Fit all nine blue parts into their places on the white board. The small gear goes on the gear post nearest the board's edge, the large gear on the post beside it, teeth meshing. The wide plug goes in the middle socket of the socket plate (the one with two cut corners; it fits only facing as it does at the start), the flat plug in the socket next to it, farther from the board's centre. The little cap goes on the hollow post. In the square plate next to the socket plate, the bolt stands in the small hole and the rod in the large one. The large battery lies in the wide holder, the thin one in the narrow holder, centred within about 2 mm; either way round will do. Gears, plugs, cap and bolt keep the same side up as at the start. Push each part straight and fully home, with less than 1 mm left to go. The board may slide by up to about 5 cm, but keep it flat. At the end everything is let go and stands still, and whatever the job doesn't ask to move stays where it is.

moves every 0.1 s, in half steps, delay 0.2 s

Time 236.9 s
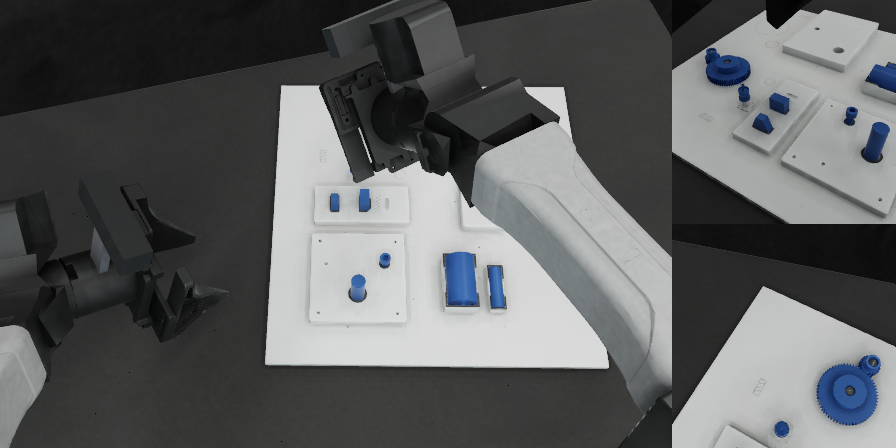C565 R504660347469573560589500546059 L460672317578540548552499415073

hold
hold
hold
hold
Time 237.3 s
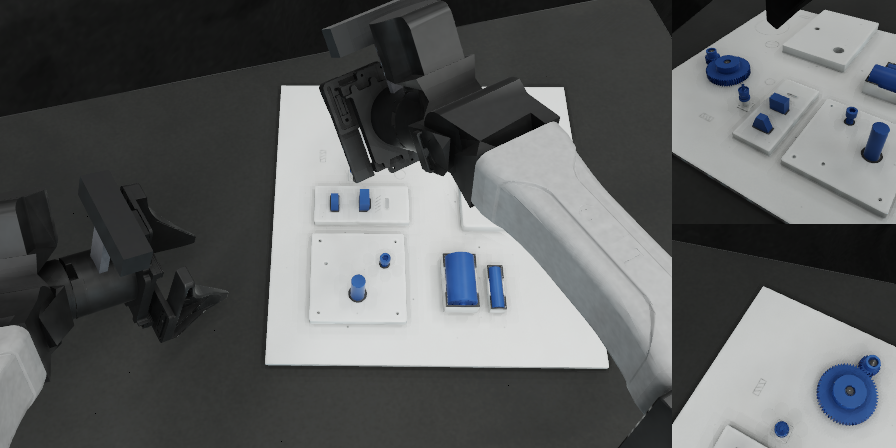C565 R504660347469573560589500546059 L460672317578540548552499415073

hold
hold
hold
hold
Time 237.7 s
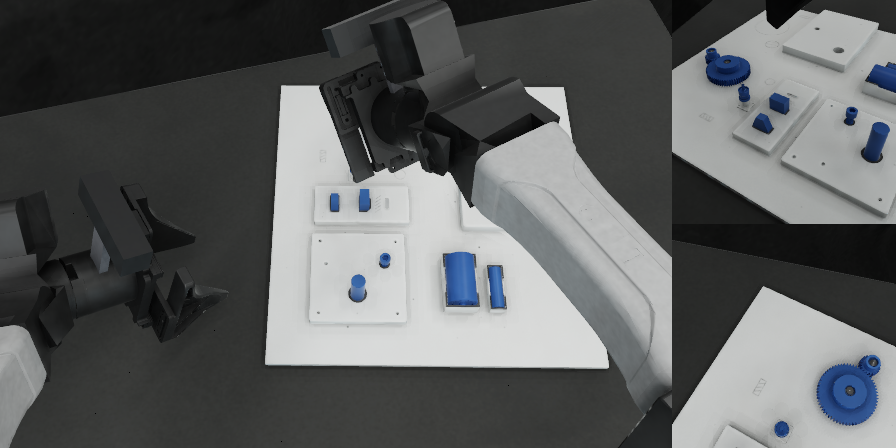C565 R504660347469573560589500546059 L460672317578540548552499415073

hold
hold
hold
hold
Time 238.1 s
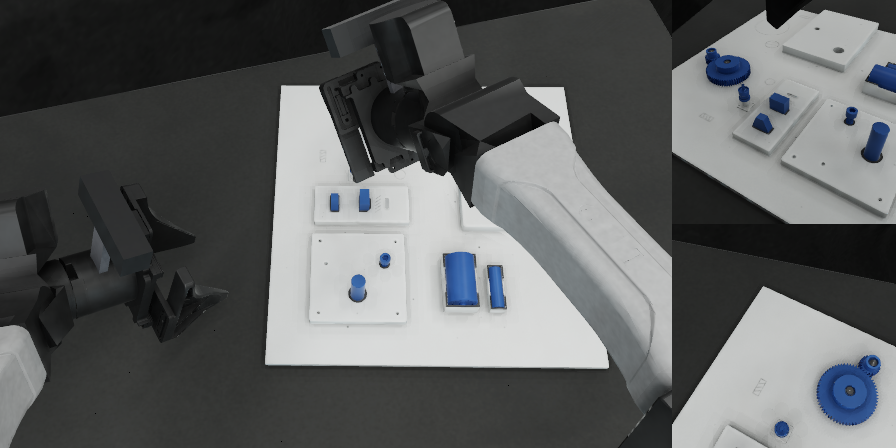C565 R503660347469573560589500546059 L460672317578540548552499415073

done
